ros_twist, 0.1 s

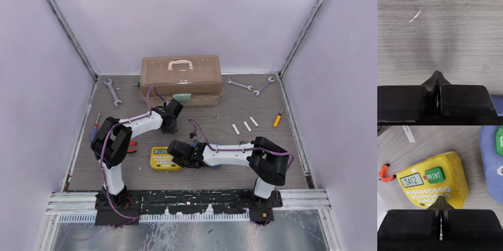R 173 58 59, 48 31 -82, -34 -80 -49, 0. L 336 89 31, 43 -1 -90, 1 -100 2, 0. Camera -171 -9 972, 50 1 -87, -1 -100 -1

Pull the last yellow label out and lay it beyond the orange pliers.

right_twist: {linear: {x: -0.001, y: -0.003, z: 0.004}, angular: {x: -0.17, y: 0.07, z: 0.03}}
right_gripper: {position: 0.000}
left_twist: {linear: {x: -0.011, y: 0.053, z: 0.084}, angular: {x: -0.04, y: 0.00, z: 0.01}}
left_gripper: {position: 0.000}
